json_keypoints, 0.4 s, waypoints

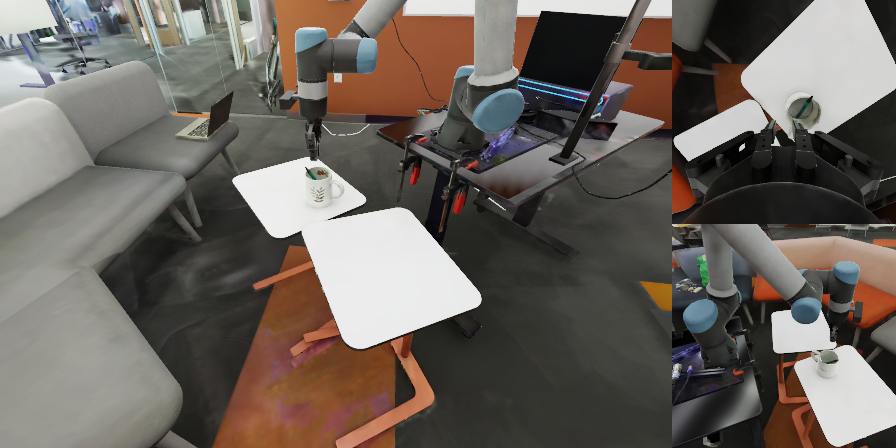R 478 -139 199, 4 4 -100, -65 -76 -5, 27. Camera 888 577 607, -43 -64 -63, -83 56 0
{"arm": {"points": [473.5, -143.6, 318.8, 493.3, -121.8, 200.2, 462.9, -157.0, 197.8]}}

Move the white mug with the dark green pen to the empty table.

{"arm": {"points": [477.5, -148.8, 266.9, 497.0, -126.5, 148.3, 466.6, -161.6, 145.8]}}
